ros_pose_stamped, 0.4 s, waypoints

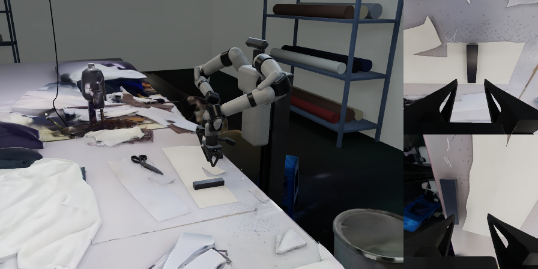R 238 -78 84, 1 1 -100, 100 1 1, 66. L 346 262 125, 1 -1 -100, 2 100 -1, 55. Camera 917 1699 822, -32 -88 -34, -94 34 0
right_pose: {position: {x: 0.2376, y: -0.0782, z: 0.0843}, orientation: {x: 0.704, y: 0.711, z: 0.007, w: 0.002}}
right_gripper: {position: 0.0663}
left_pose: {position: {x: 0.3457, y: 0.2619, z: 0.1248}, orientation: {x: 0.012, y: 1.000, z: -0.003, w: 0.006}}
left_gripper: {position: 0.0545}

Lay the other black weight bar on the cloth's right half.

right_pose: {position: {x: 0.1855, y: -0.0837, z: 0.0717}, orientation: {x: 0.719, y: 0.695, z: 0.002, w: 0.003}}
right_gripper: {position: 0.0673}
left_pose: {position: {x: 0.3458, y: 0.2619, z: 0.1245}, orientation: {x: 0.011, y: 1.000, z: -0.003, w: 0.006}}
left_gripper: {position: 0.0558}
